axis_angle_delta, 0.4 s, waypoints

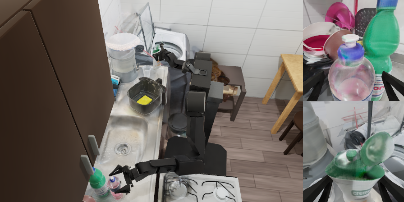R 495 -474 348, 78 -55 -31, -58 -82 0, 75. L 467 670 307, 79 60 -12, 61 -79 0, 99. Base. Camera 154 1114 1470, 16 -67 -73, -97 -24 0

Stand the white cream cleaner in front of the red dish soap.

right position: 1.0 1.5 2.3; rotation: 0.18 0.27 0.95 10.1; gripper: 3.4
left position: -2.6 -1.7 -0.8; rotation: -0.55 0.82 0.18 2.0; gripper: 10.0
